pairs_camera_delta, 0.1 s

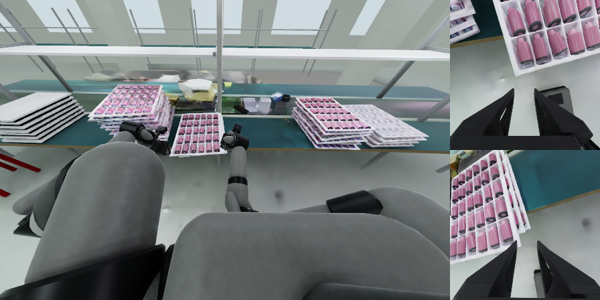R 25 -25 728, -8 3 100, 94 34 7, 35. L -324 11 695, 14 34 93, 98 12 -19, 36. Base. Camera 672, 0 -70 -72

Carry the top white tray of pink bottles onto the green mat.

R: grip=+1 | L: position x=+0 y=+0 z=+0 rotation rx=+0.0 ry=+0.1 rz=-0.1 | base forward=+9 left=-5 turn_left=+0.5
